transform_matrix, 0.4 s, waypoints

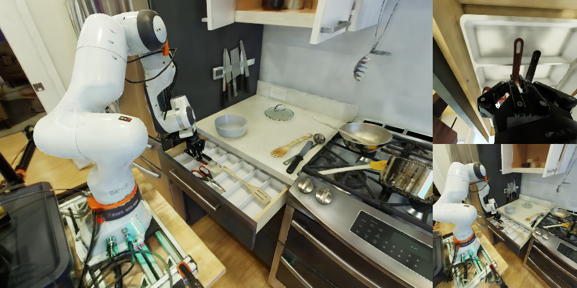R 446 234 -90, 9 -23 -97, 99 7 8, 18. Camera -47 -517 627, 52 63 -58, 76 -65 -3
matrix: -0.049 0.995 0.091 0.446 0.971 0.068 -0.227 0.234 -0.232 0.077 -0.970 -0.090; gripper: 0.018

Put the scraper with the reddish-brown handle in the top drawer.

matrix: -0.029 0.994 0.110 0.448 0.978 0.051 -0.201 0.237 -0.206 0.101 -0.973 -0.087; gripper: 0.000
